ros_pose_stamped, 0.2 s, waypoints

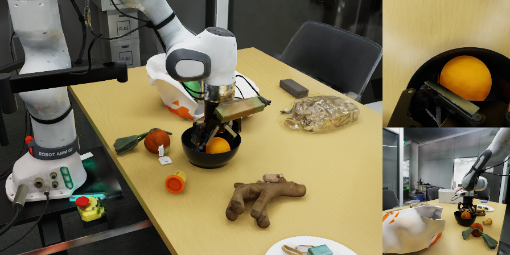R 407 -173 41, -1 -1 -100, -99 -17 1, 88. Camera -56 -1102 695, 34 81 -49, 92 -38 0
pose: {position: {x: 0.4071, y: -0.1726, z: 0.0413}, orientation: {x: 0.764, y: -0.645, z: 0.000, w: 0.008}}
gripper: {position: 0.0876}

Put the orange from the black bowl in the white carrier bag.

pose: {position: {x: 0.4092, y: -0.1680, z: 0.0361}, orientation: {x: 0.764, y: -0.645, z: -0.002, w: 0.002}}
gripper: {position: 0.0836}
